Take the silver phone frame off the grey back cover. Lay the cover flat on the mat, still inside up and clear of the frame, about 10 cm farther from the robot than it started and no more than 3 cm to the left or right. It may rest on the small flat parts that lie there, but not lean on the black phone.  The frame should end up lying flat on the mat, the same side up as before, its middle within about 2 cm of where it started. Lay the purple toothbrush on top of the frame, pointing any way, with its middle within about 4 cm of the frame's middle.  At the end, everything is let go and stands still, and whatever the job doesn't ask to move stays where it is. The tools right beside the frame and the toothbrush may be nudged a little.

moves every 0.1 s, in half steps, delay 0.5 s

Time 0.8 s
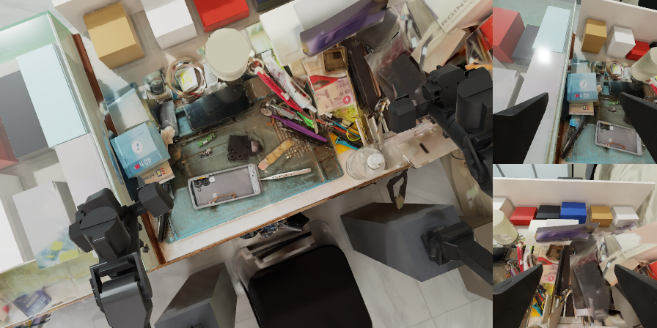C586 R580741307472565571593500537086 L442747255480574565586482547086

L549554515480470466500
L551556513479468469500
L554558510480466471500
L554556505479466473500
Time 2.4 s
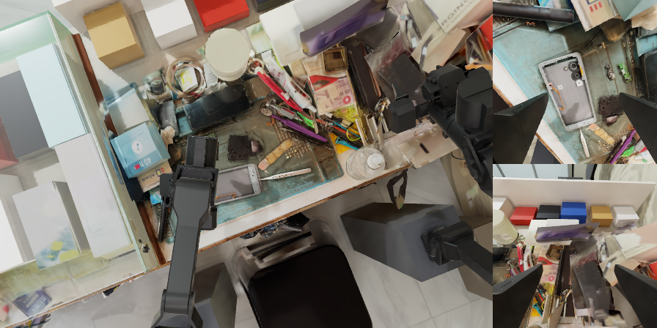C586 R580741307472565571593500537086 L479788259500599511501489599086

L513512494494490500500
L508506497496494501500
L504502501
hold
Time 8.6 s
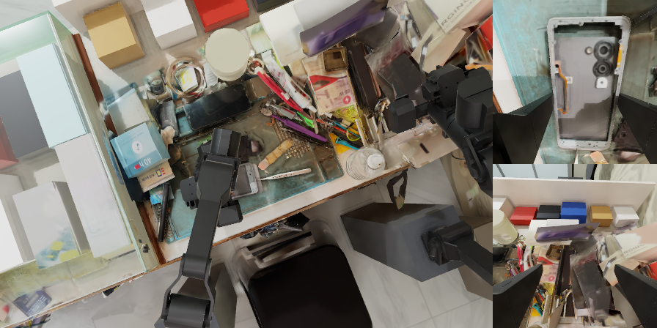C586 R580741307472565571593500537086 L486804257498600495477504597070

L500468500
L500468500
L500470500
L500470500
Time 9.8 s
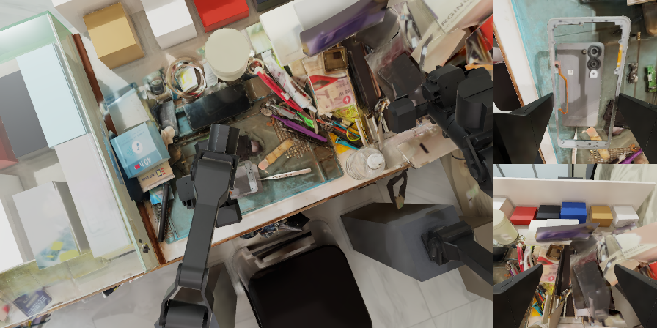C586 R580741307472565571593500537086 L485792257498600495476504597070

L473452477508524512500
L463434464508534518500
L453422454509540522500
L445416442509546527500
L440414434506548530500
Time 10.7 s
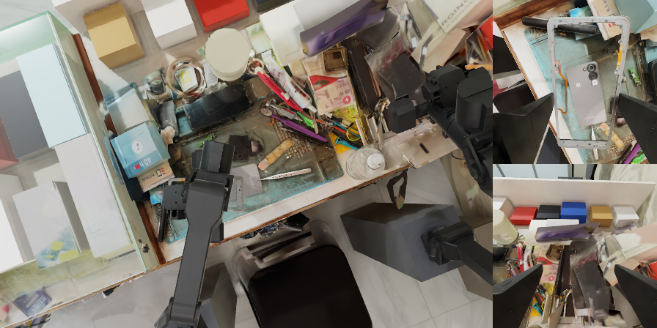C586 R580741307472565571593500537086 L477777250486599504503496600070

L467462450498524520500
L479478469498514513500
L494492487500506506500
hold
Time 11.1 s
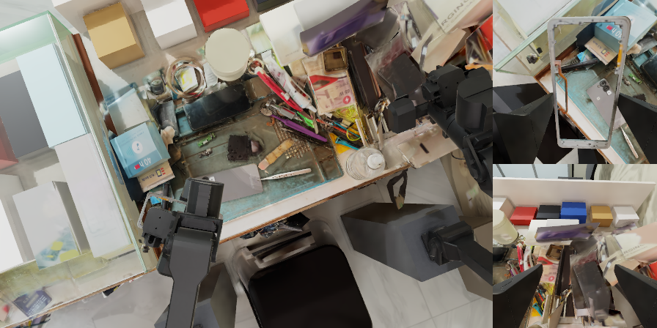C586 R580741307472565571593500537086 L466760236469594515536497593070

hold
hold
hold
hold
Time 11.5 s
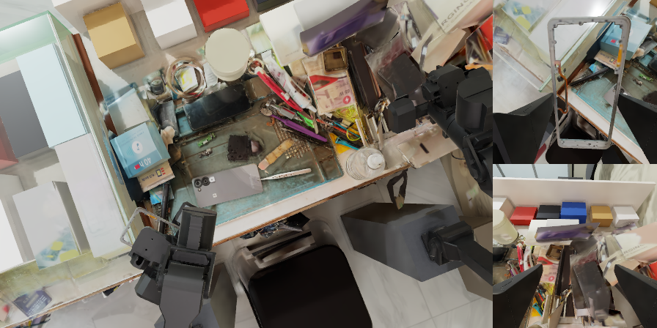C586 R580741307472565571593500537086 L460753228461590519549503587070

R486504503499494498500
R449518504496480495500
R398538502492460490500
R350558493489440485500
R314580473488424483500
R290598445487414481500
R283614412489408480500
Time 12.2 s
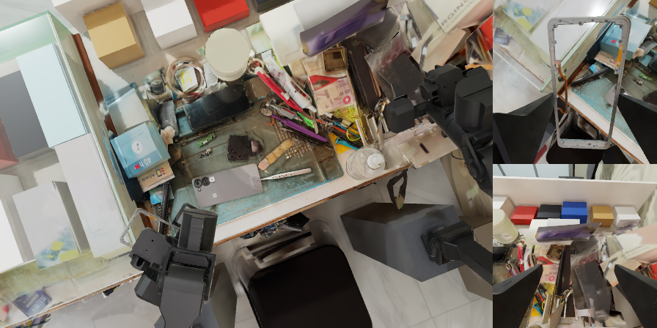C586 R578742307471566569592499540086 L460753228460590519550503587070

R293620377490408482500
R315624355491412484500
R347622344492418488500
R383608351494430489500
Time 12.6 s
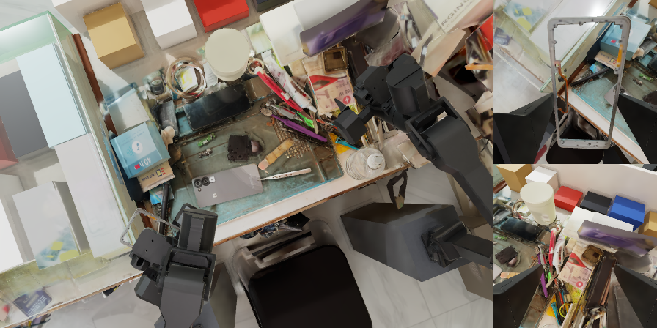C586 R547755304452575546566496575086 L460753228460590519550503587070

R422584380496448493500
R458550425497468497500
R484520470499488498500
R494502496
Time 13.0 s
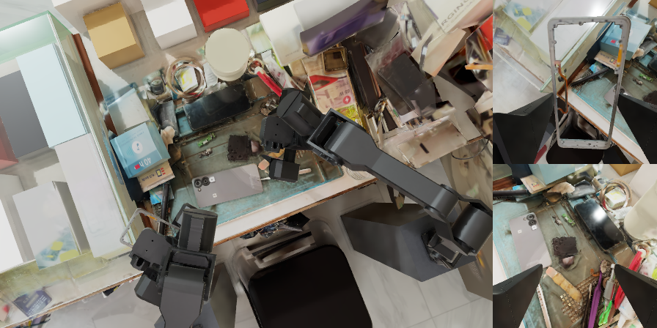C586 R508780279445583506509498600086 L460753228461590519550503587070

hold
hold
hold
hold
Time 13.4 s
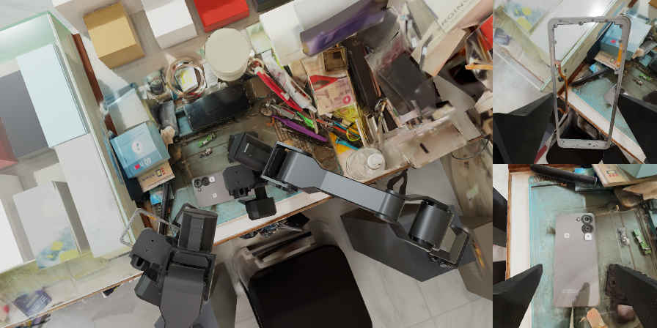C586 R494795259450585486477502597086 L460753228461590519550503587070

R493508498
R485518494
R481522494
R479524494
R479524494
R480522492500498500500
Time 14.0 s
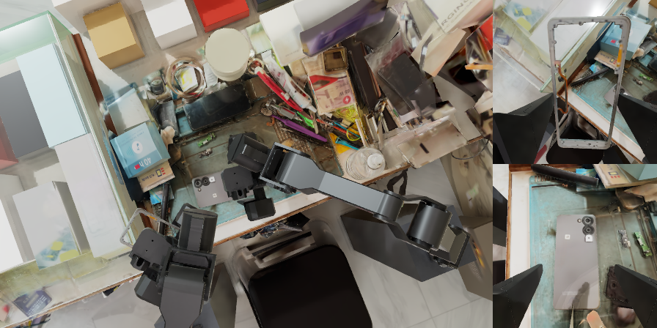C586 R494795259450585486476501597086 L460753228461590519550503587070

R488514496
R496514499
R498518501
R499518498
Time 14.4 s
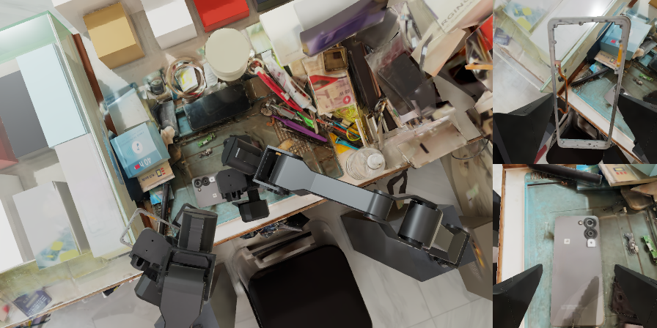C586 R490799257450586486476502597086 L460753228461590519550503587070

R502516499
R502510499
R501510497
R501506497500500500495
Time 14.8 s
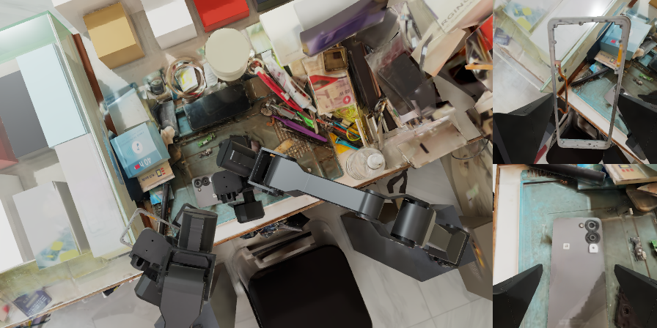C586 R488802257450585486476501597086 L460753228461590519550503587070

R502506499500500500495
R502508499499500498492
R503504497499500498492
R503506497499500498492
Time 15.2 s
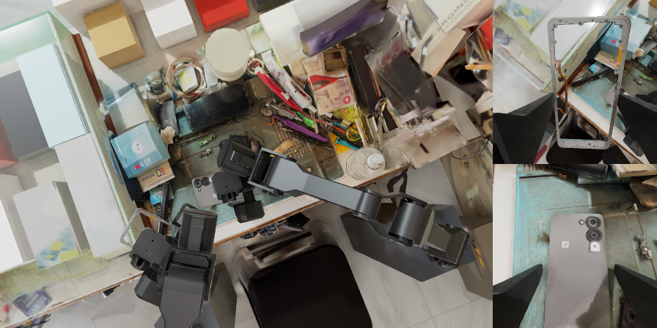C586 R488804257450585486476501597086 L460753228461590519550503587070

R503506497499498498492
R501506497499498498495
R501502497500500500492
R501502497498500501492
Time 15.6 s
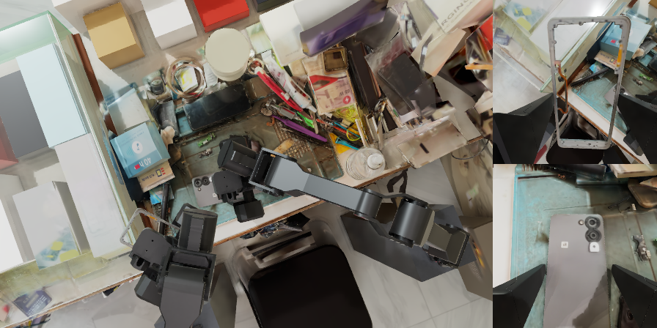C586 R488804257449585487476501597071 L460753228461590519550503587070

R502504499499500498495
R501504502499500498506
R500496500
R500486500
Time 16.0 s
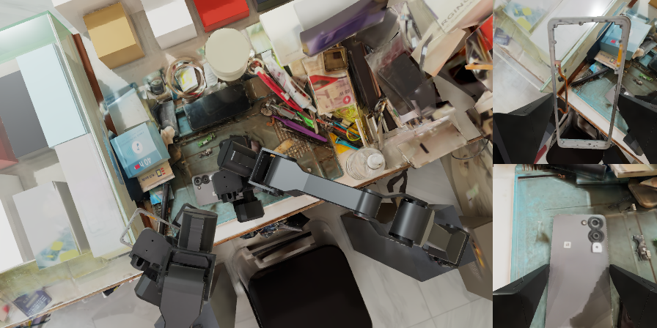C586 R488804257449585487476501597070 L460753228461590519550503587070

R495488497
R489490499
R485490501
R488490502
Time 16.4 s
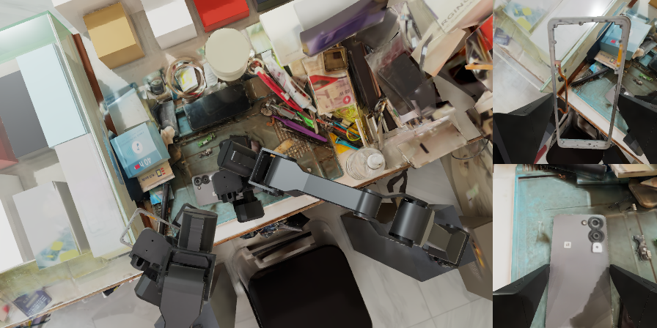C586 R488804257449585487476501597069 L460753228461590519550503587070

R488490502
R491492503
R493480504
R493468504
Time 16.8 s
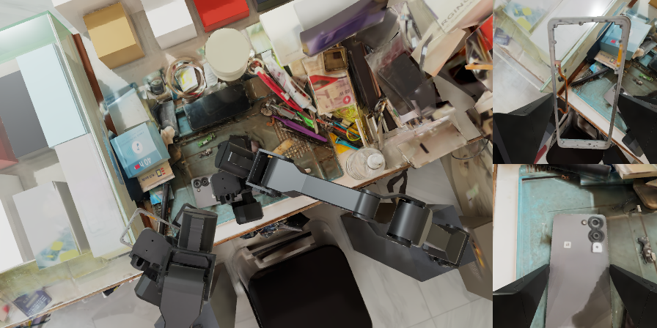C586 R487804256451586485475503597069 L460753228461590519550503587070

R492466503
R493474504
R497488505
R497494503
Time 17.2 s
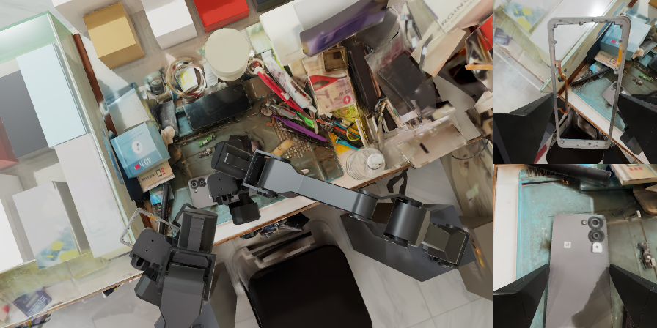C586 R486803255451586485475503597069 L460753228461590519550503587070

R497494505
R497494505
R497494505
R497492503
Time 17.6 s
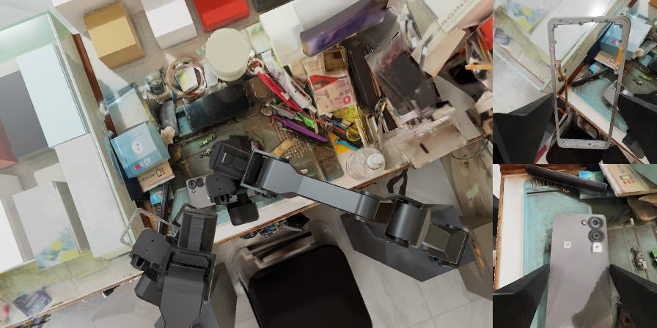C586 R485800255451586485475503597069 L460753228461590519550503587070

R498496501
hold
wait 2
R500498513500498500500
R499502523500496500500
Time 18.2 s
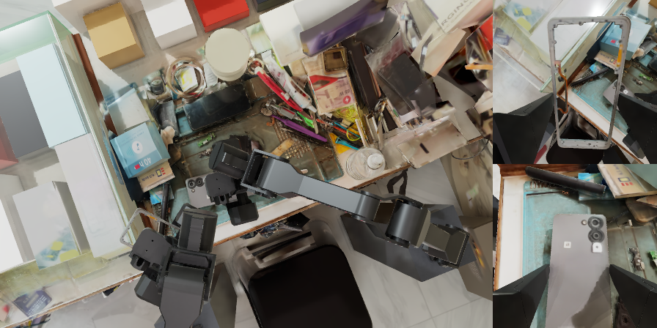C586 R485799256450586486475502597069 L460753228461590519550503587070

R497502530500494500500
R497502530
R498502526500494500500
R497502528
R497502522500496500500
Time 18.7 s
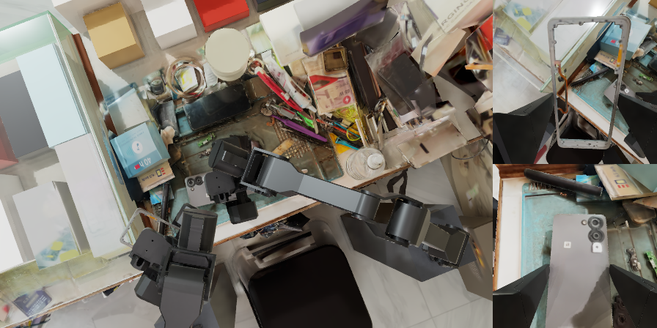C586 R484799257450585486475502597069 L460753228461590519550503587070

R499502522500496500500
R498502526500494500500
R497502530500494500500
R497502530500496500500
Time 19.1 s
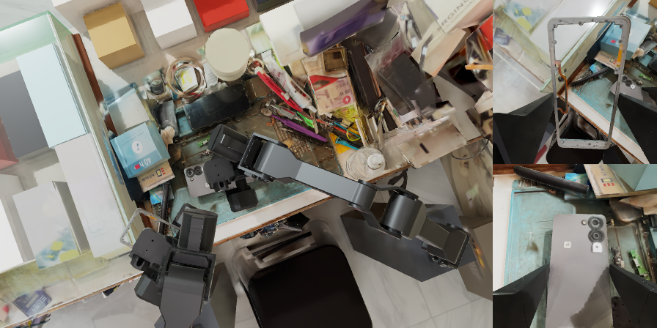C586 R484799264450585484471502596069 L460753228461590519550503587070

R499502528500494500500
R499504528
R499502522
R498508520500496500500
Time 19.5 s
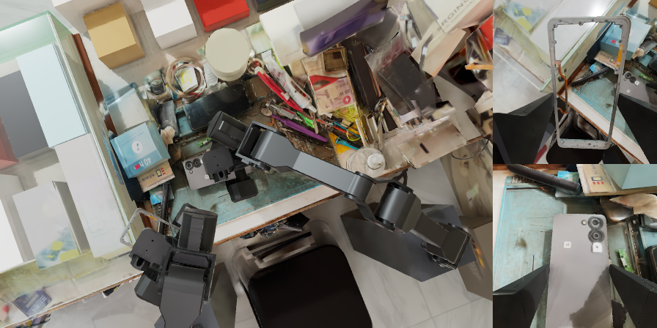C586 R483799268451585482469502595069 L460753228461590519550503587070

R497514524
R498518526499496498500
R499516523
R500508513
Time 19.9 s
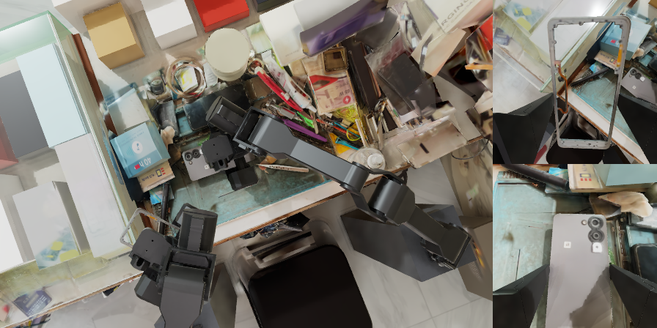C586 R483799274451585481466502594069 L460753228461590519550503587070

R499510504
R501512502
R499510498500498500514
R500506500500498500511
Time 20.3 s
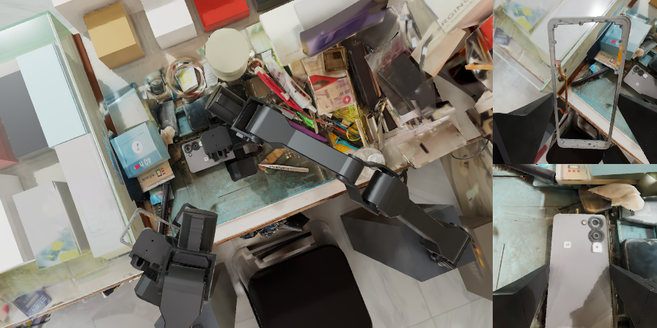C586 R483802279452585480465502593069 L460753228461590519550503587070

R499502498500498500505
hold
hold
hold
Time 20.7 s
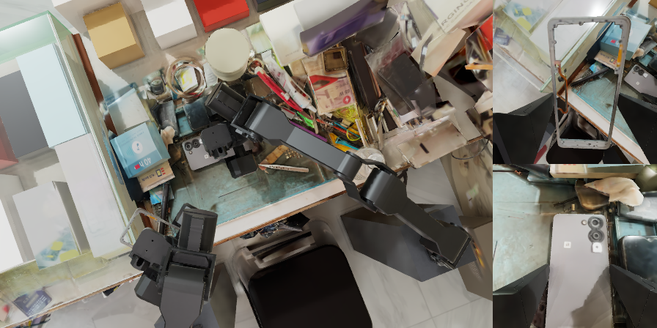C586 R482803280452585479464502593071 L460753228461590519550503587070

hold
hold
R500490500
R501478502
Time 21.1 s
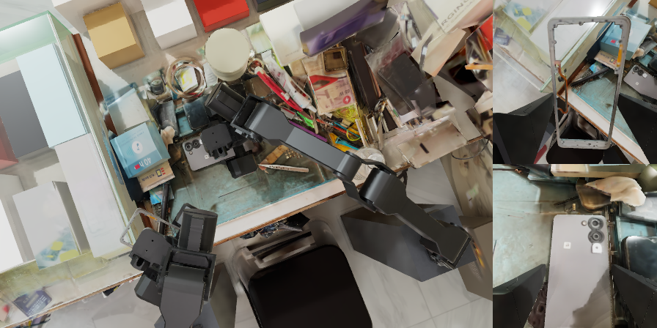C586 R482804280452585479463502593078 L460753228461590519550503587070

R506470498
R511470496
R511474496
R515476493500500500495
R516478492500500500495
R515482495500500500492
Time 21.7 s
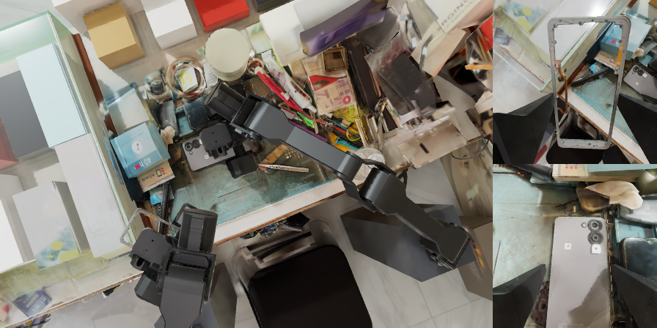C586 R483801280452585479463502593078 L460753228461590519550503587070

R506490498500500500492
R501498497500500500492
R500500500500500500492
R500500500500500500492
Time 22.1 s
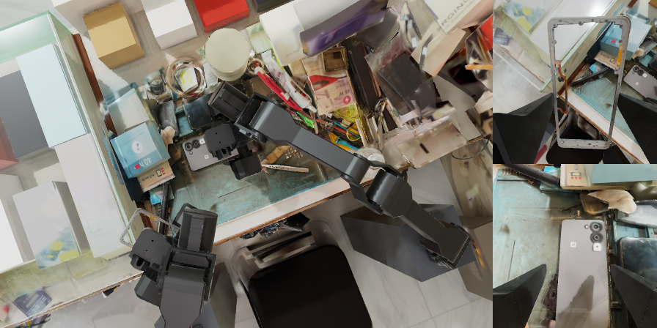C586 R486796279452585479463502593070 L460753228461590519550503587070

R500498500501500502492
R500500500500500500492
R500500500500500500492
R498498501500500500492
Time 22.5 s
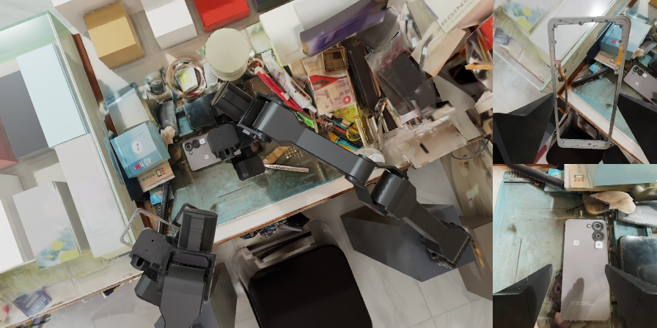C586 R486795278452585479463502593059 L460753228461590519550503587070

R500500500500500500492
R501498502500500500492
R502500499500500500492
R500498500501500502492
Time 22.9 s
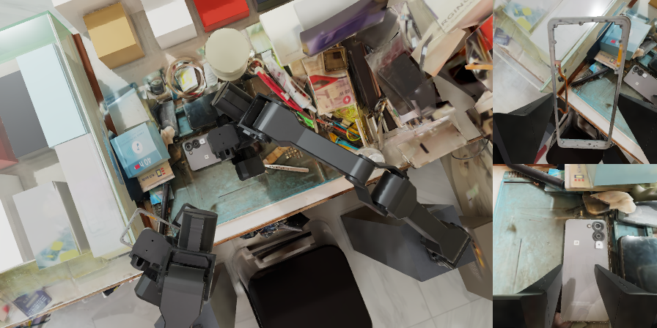C586 R486795278452585479463502593040 L460753228461590519550503587070

hold
R500500500500500500494
R500502500499500498492
hold
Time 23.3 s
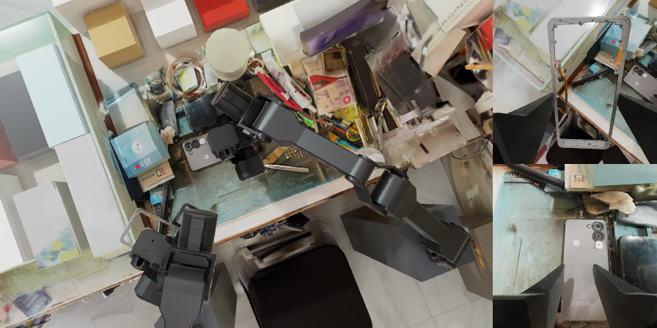C586 R486795278452585479463502593014 L460753228461590519550503587070

hold
hold
hold
hold
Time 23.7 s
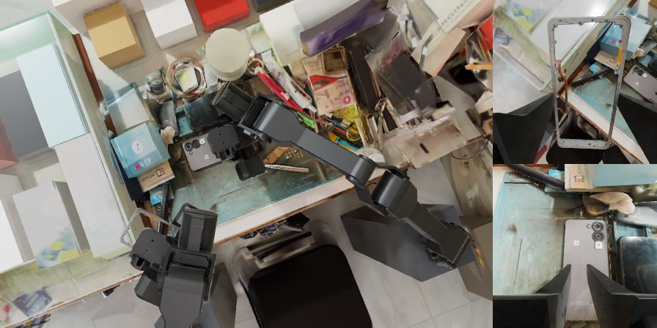C586 R486794278452585479463502593017 L460753228461590519550503587070

R505498503500504500500
R521496512499512496500
R542494524499522492500
R566492533500534487500
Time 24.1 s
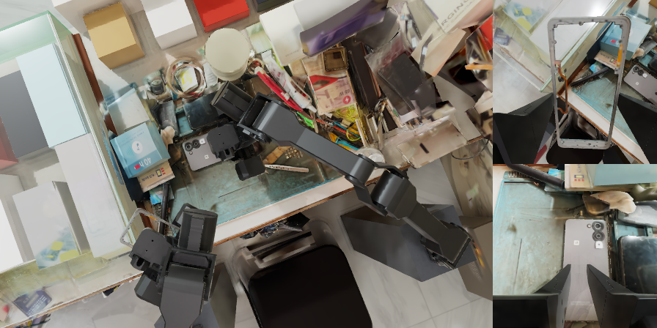C586 R486795278452585479463503593018 L460753228461590519550503587070

R583492534499542485500
R598494535499548485500
R607498532499552485500
R614500525500552487500
R613502517500550487500
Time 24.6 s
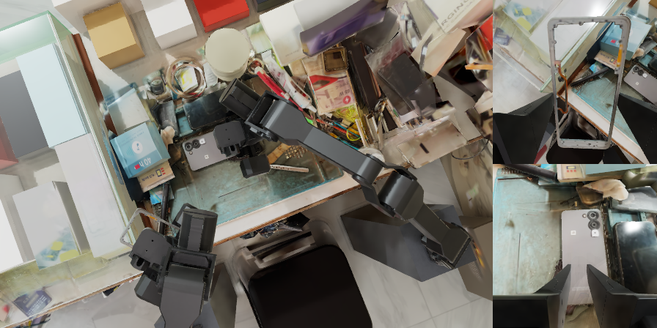C586 R492794281454587484473504596018 L460753228461590519550503587070

R607504511503546489500
R592508505503540491500
R570508500502532493500
R542506499501520496500
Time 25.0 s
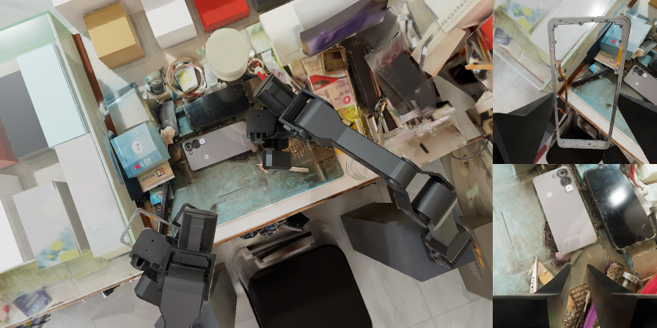C586 R512792287460592498507505600018 L460753228461590519550503587070

R516502499499508498500
hold
hold
hold
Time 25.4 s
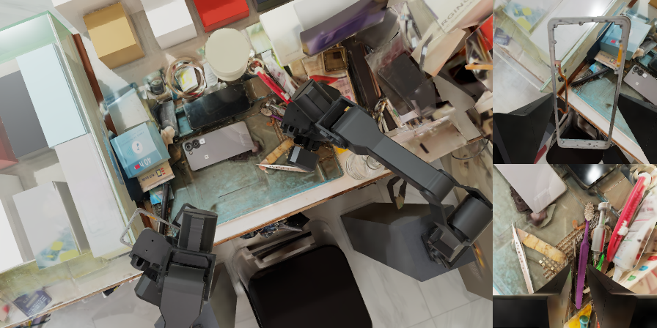C586 R532793289469594511536501593018 L460753228461590519550503587070

hold
L502504506499498498500
L511516522501490491500
L526536540501480483500
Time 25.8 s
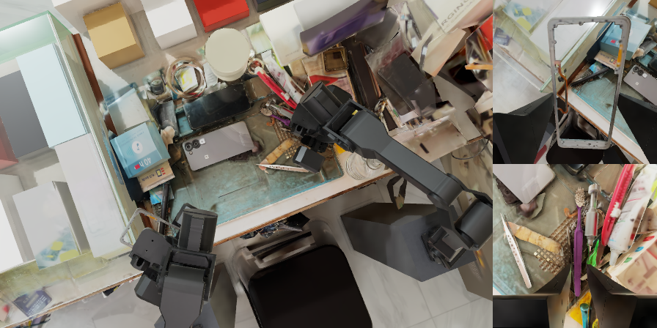C586 R536793289471595513542501591018 L460753228461590519550503587070

L539554554501470477500
L549570566501462470500
L556582572500456468500
L557592572497452467500
L557598565496448468500
L557598557492450471500
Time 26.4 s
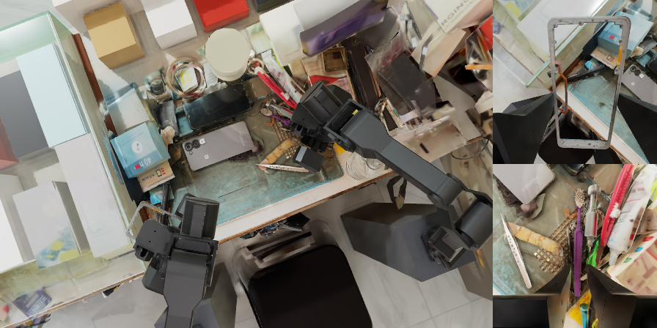C586 R536793289471595513542501591018 L464760234467593515539499592070

L552592548492454475500
L544580536491460480500
L532564525492468484500
L520538515495480491500
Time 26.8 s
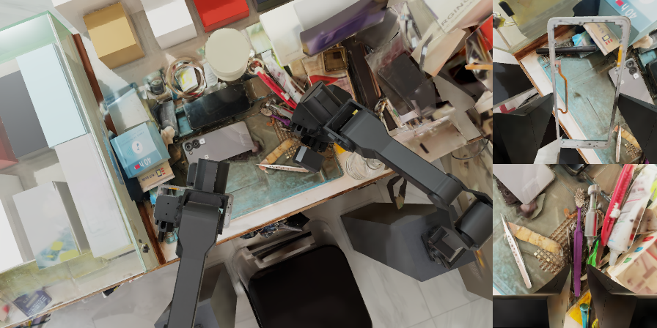C586 R536793289471595513542501591018 L474776246482598507511495599070

L508516506499494496500
hold
hold
hold
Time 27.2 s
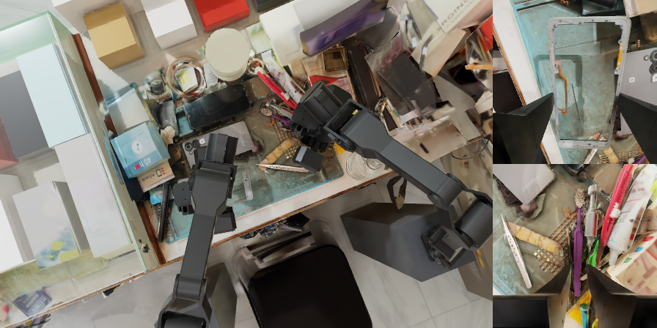C586 R536793289471595513542501591018 L484793254496600497480502598070

hold
hold
hold
R494510502 L500508500
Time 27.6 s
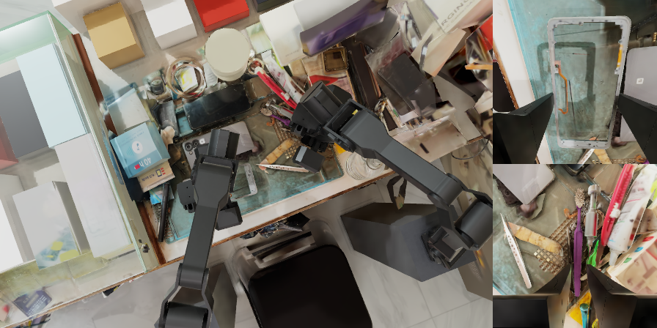C586 R536793289471595513542501591018 L485797256498600496474503597070

R492522503 L500518500
R489528504 L500522500
R492520503 L500514500
R498522501 L500514500
R500526500 L500516500
R502524499 L500516500
R500516500 L500512500
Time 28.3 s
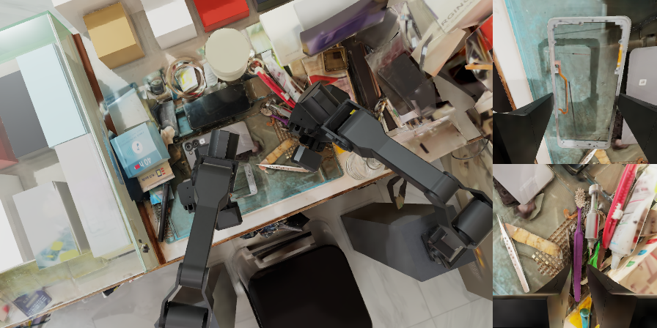C586 R534796289470595513542501591018 L485800256499600496474503597070

R502516499 L500512500
R500514500 L500510500
R500512500 L500506500
R502508499500500500495 L500502500500498500514
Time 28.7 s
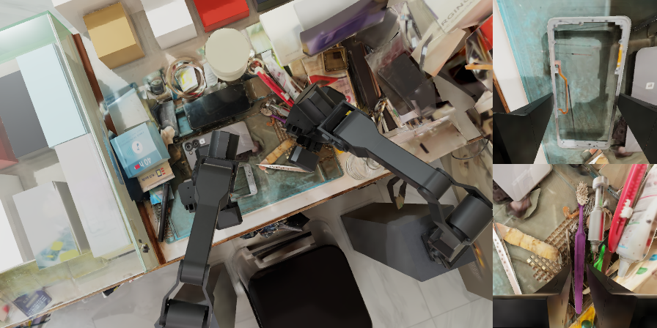C586 R534800289470595513542501591018 L485802256499600496474503597070

R503508497500500500495 L499502498498498501513
R503508497497500499492 L500500500500500500509
R504506499499502498493
R504506499499502498494
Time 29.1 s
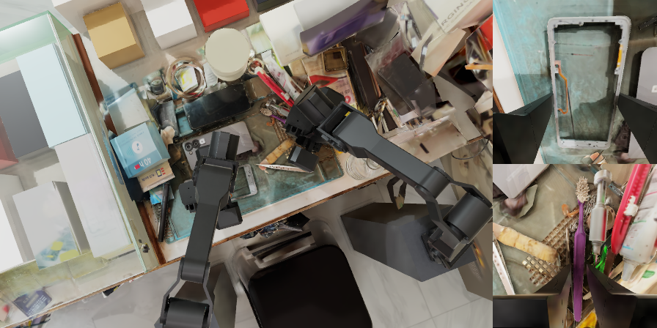C586 R533802289470594513542501591018 L485804255499600496474503597070

R506506498499500498495
R506508498499500498495
R503508497499500498495
R504496499499500498505 L499494498
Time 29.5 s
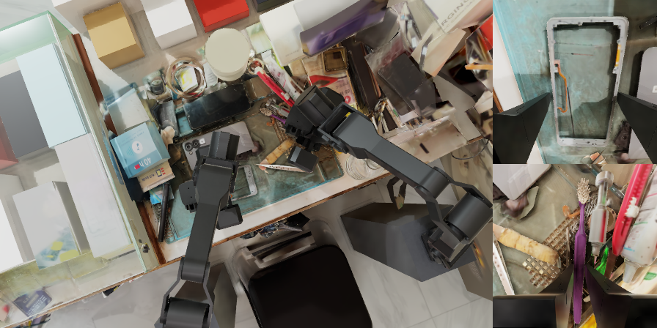C586 R533802289469594513542501591012 L485804255499600496474503596082

R504488499 L499486498
R500484494 L500478500
R494484489 L501476502
R492476490 L501474502
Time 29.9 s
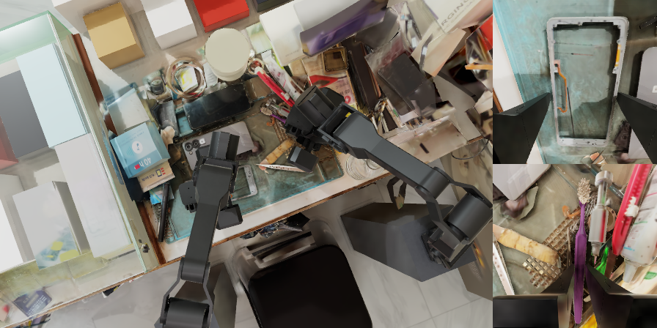C586 R533802289469594514542501591011 L485804255499600496474503596082

R498472494 L499472504
R498468494 L499470504
R499470496 L500470500
R499470496 L502470499
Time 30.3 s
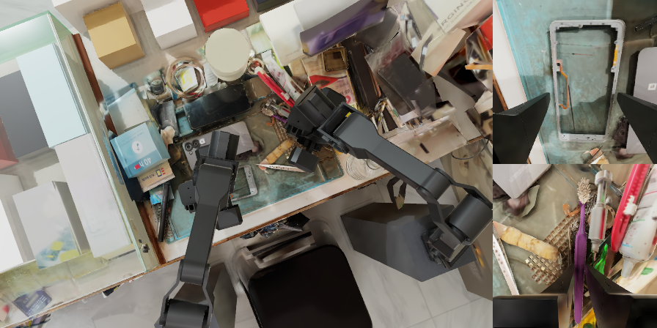C586 R533801289470595513542501591011 L485802255499600496474504596082

R499480498 L503478501
R500490500 L501488502
hold
hold
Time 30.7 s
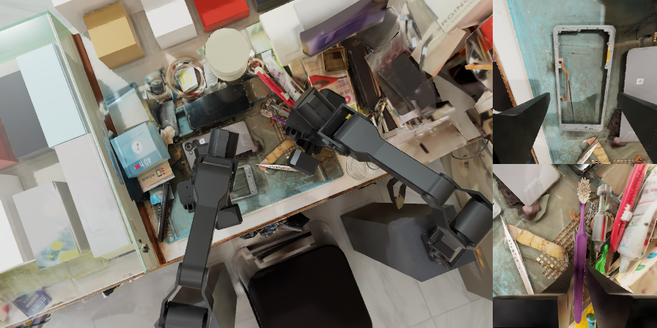C586 R533796287470595513542501591011 L485797256499600496474503596082

hold
hold
hold
hold
